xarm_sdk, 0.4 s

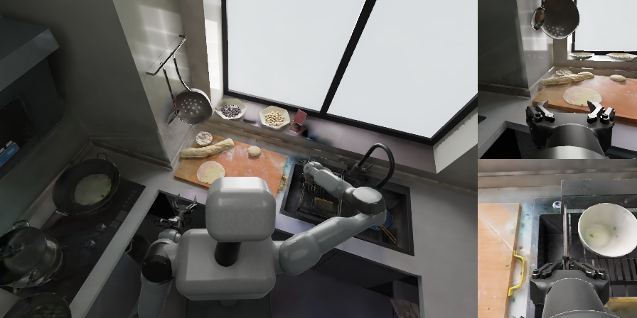R 537 -469 66, 34 -12 -93, -34 -94 0, 11. L 409 215 153, 95 -13 -30, -14 -99 1, 89. Camera -191 -16 1377, 56 -4 -83, -3 -100 2
right.set_servo_cartesian([537.2, -469.4, 65.8, -179.9, -21.5, -20.2])
right.set_gripper_position(105)
left.set_servo_cartesian([408.5, 215.1, 153.5, 177.5, -72.8, -5.5])
left.set_gripper_position(850)

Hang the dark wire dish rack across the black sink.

right.set_servo_cartesian([532.6, -466.5, 30.9, -180.0, -21.3, -20.0])
right.set_gripper_position(0)
